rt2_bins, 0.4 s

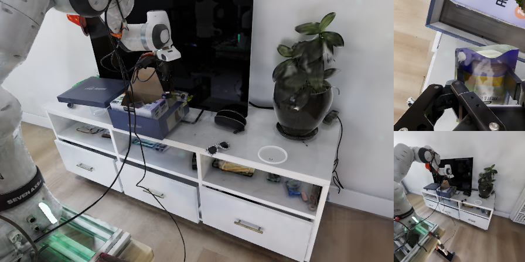R 709 46 205, 2 -2 -100, 94 34 1, 52. Camera -187 -624 700, 72 44 -54, 48 -87 -7

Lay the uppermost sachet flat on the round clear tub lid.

0 130 91 123 126 127 136 219
